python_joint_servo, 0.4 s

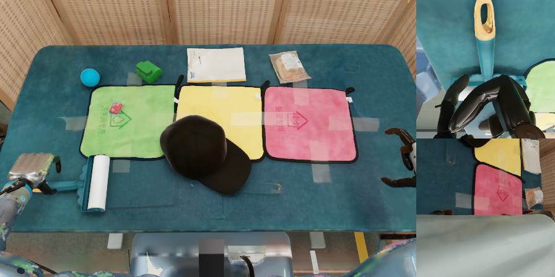R joints 0 -63 1 -96 -93 94 -2, 301 -394 233, 48 51 -71, 83 -1 55, 96, tips -18 78 133, -24 158 136, -35 86 99, -47 84 79, -64 80 72. L joints -19 -65 3 -100 55 62 25, 307 424 66, 2 -42 -91, 100 4 0, 48, tips 30 90 117, 51 133 130, 46 83 83, 57 81 65, 70 83 52. Camera -5 4 844, 50 1 -87, 1 -100 0
right.servo_j([0.001, -1.098, 0.011, -1.682, -1.627, 1.645, -0.027])
right.gripper.move(0.096)
right.move_thumb(-0.018, 0.078, 0.133)
right.move_index(-0.024, 0.158, 0.136)
right.move_middle(-0.035, 0.086, 0.099)
right.move_ring(-0.047, 0.084, 0.079)
right.move_little(-0.064, 0.080, 0.072)
left.servo_j([-0.335, -1.136, 0.045, -1.751, 0.953, 1.085, 0.430])
left.gripper.move(0.048)
left.move_thumb(0.030, 0.090, 0.117)
left.move_index(0.051, 0.133, 0.130)
left.move_middle(0.046, 0.083, 0.083)
left.move_ring(0.057, 0.081, 0.065)
left.move_little(0.070, 0.083, 0.052)

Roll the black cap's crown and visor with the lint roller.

right.gripper.move(0.095)
left.servo_j([-0.326, -1.165, 0.041, -1.682, 0.959, 1.065, 0.383])
left.gripper.move(0.046)
left.move_thumb(0.031, 0.090, 0.117)
left.move_index(0.051, 0.134, 0.131)
